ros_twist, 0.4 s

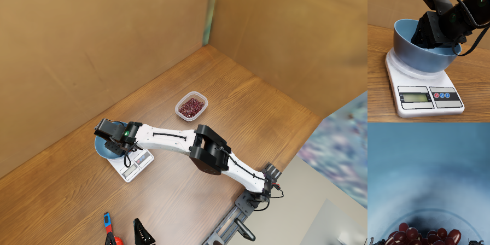R 542 47 79, 55 20 -81, 34 -94 0, 38. L 232 177 181, 93 -36 -9, -31 -88 35, 89. Camera 152 25 766, 33 -33 -88, -68 -73 1

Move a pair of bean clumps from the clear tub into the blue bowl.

right_twist: {linear: {x: 0.008, y: 0.003, z: -0.013}, angular: {x: 0.00, y: -0.01, z: 0.00}}
right_gripper: {position: 0.035}
left_twist: {linear: {x: 0.000, y: 0.000, z: 0.000}, angular: {x: 0.00, y: 0.00, z: 0.00}}
left_gripper: {position: 0.089}
